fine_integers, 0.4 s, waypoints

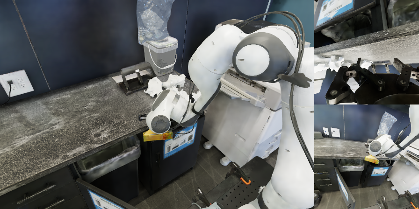R 636 111 48, 74 -32 -59, 41 91 2, 88. Camera -33 499 737, 66 -42 -62, -53 -85 1
63602,11066,4805,4717,21650,-2166,8770

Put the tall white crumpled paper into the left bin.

76728,751,9955,5367,22012,-2154,8776
